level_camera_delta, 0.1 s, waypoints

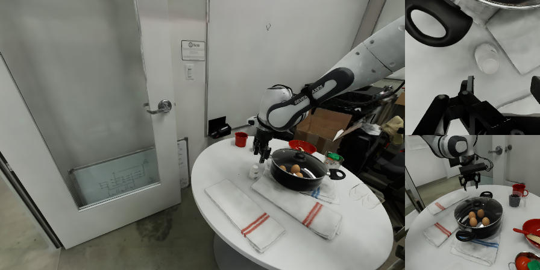R 283 470 659, -2 100 0, 8 0 -100, 66. Camera 602, 1 47 88, 100 -2 0

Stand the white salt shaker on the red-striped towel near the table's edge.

R502509505500498498501
